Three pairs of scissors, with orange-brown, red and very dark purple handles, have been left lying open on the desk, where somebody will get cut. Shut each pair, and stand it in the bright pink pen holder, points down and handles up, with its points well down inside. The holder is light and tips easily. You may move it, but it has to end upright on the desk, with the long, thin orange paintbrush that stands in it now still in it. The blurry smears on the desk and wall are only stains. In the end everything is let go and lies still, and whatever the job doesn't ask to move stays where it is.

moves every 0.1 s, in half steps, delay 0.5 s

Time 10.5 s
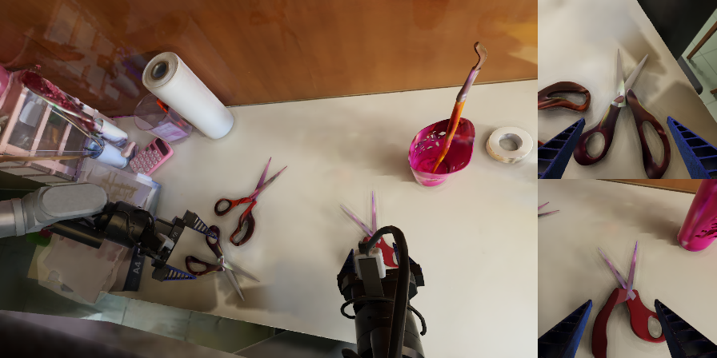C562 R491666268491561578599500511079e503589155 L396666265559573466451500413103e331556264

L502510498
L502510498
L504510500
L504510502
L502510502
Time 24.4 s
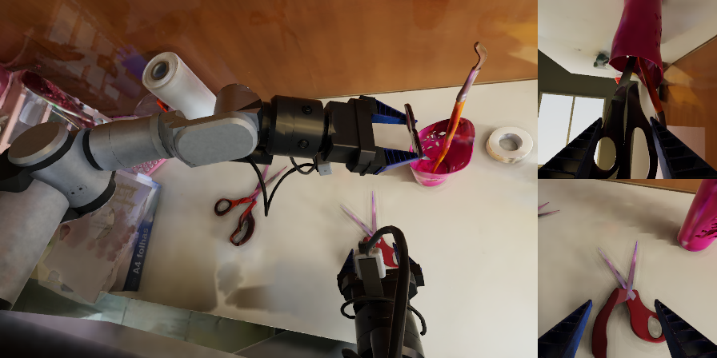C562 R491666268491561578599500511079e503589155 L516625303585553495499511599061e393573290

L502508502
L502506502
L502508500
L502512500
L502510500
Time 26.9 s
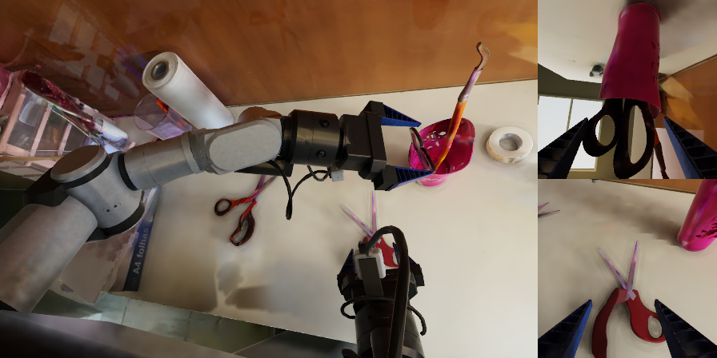C562 R491666268491561578599500511079e503589155 L519637304585553496497511599095e398583284

hold
R500506500490498499500 L488498501
R498512498482500497500 L476496500
R498502506490500499500 L482498499
R498502504494500500500 L486498495
R500506500492500499500 L478496497
R500504502490500499500 L470498500
R498502502490500499500e517514517 L474496498
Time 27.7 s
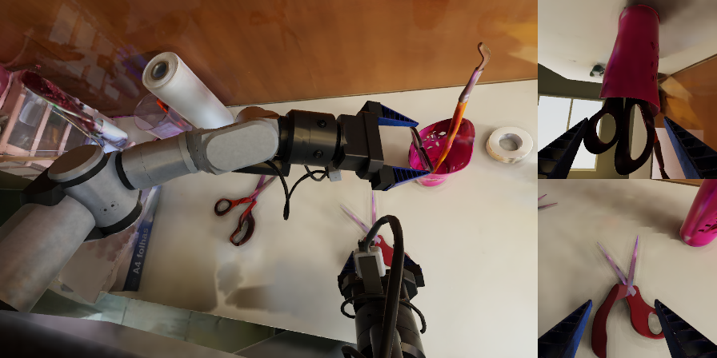C562 R491668267492567574599500511079e503590156 L517636305585553496497511599095e396582285

R498512504e521512513 L476496496488494497500
R498520504 L476498498480486495500
R500524498 L480498499482486495500
R500516498 L482500497482488495500
R500510500 L482502497478486493500
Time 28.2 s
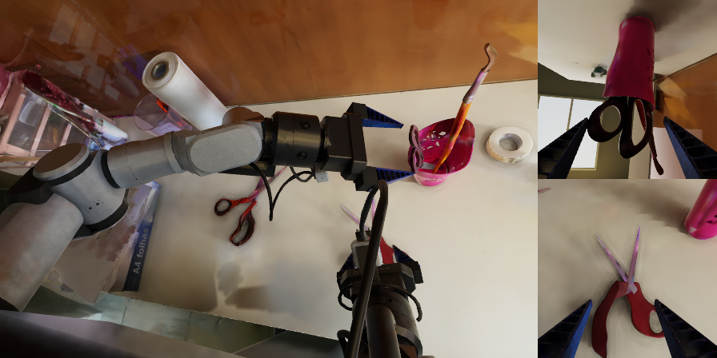C562 R491669267493573568599500511079e503594159 L511635304585553496497511599095e389582286

R500508502 L484500501480484495500
R500506500500500500460e514502505 L486498501482486495500e482498499
R500502500500500500460e516500503 L486500497486490495500
R498502500500500500460 L486504499486488495500
R498502500500500500460 L488504497486490497500
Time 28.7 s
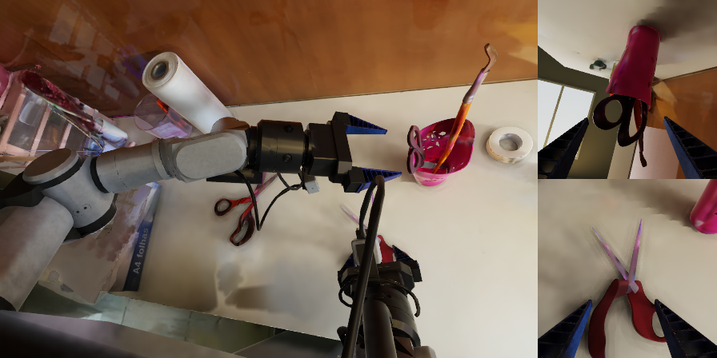C562 R491673267493574567599500511079e505595161 L505636304587548498486530594095e383583285

R500502498500500500460 L490504497486492497500
R500502498500500500460 L492502499488492497500
R500502498500500500460 L492500503490492497500
Re512500503 L492500501490492497500
Re514500503 L492502501488490497500
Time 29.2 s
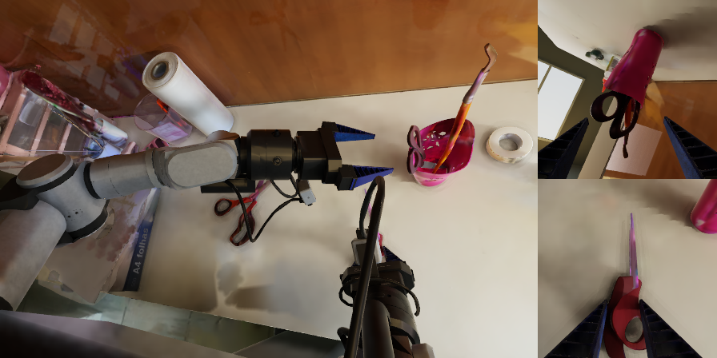C562 R491674268493573568599500511041e507595161 L501636304590545501477545586095e378584284

L494502498492494499500
L494502498492496499500
L492500501490492497500
L490502501488492497500
L492502499490492497500
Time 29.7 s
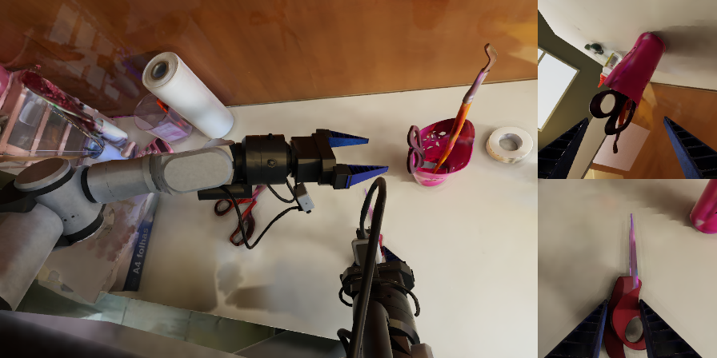C562 R491674268493573568599500511041e508595161 L499636304591542504472554579095e375584283

L492500501490492495500
L492502499492494497500
L496500500494496498500
hold
hold
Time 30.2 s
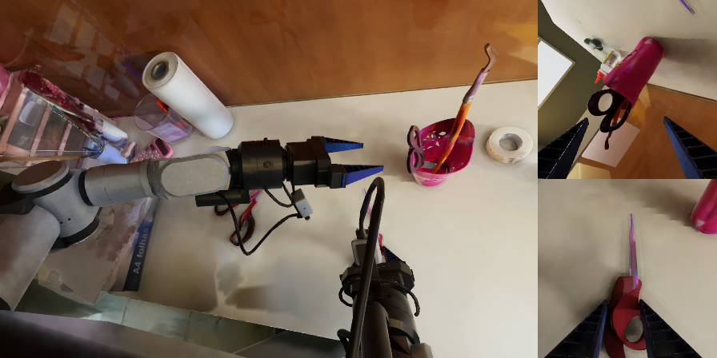C562 R491674268493573568599500511041e508595162 L497637304591540506468562572095e373585282

hold
hold
hold
R500488500 L494502500492494499500
R500476500 L488504501486488495500
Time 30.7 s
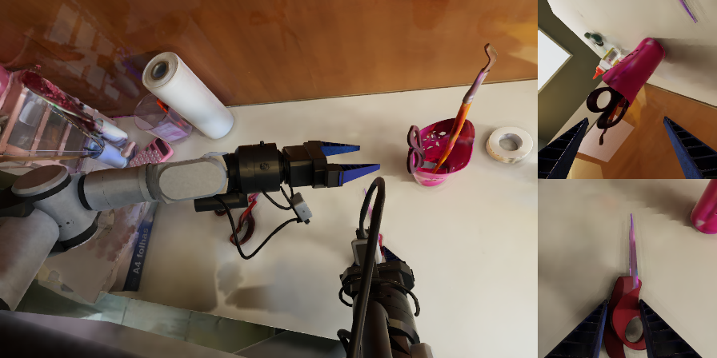C562 R491674268493573568599500511041e508595161 L496637304592539507467565569095e371586281

R498466502 L486506499484488495500
R498472504 L490504499486490497500
R500472504497508512490 L484504501482486495500
R502470504490518525490 L478508497475480492500e477514481
R509462511490520529490 L472512498471478490500
R511462511492520529490 L474508500469478490500
R511474509497510514490 L482504503482486493500
R511476507497510514490 L484504499484486495500
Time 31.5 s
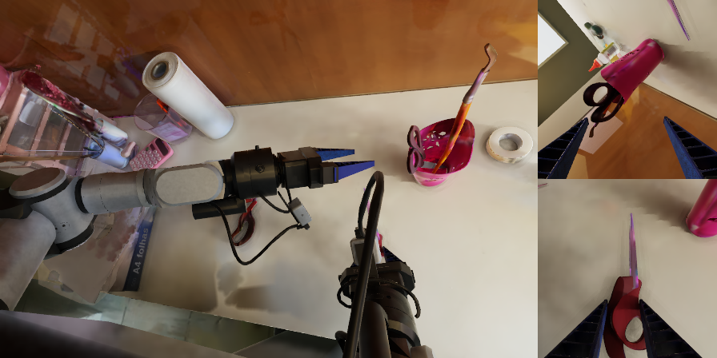C562 R491669266491576564600507506041e510594161 L492638304592537513462577552095e368587279

R510472505491516523490 L478506499478480493500e483504487
R513476509497512514490 L482508495484486495500
R513476511497512514490 L482508495482486495500
R512476505492516525490 L476506502477482491500
R517476509497512516490 L480506499484486493500
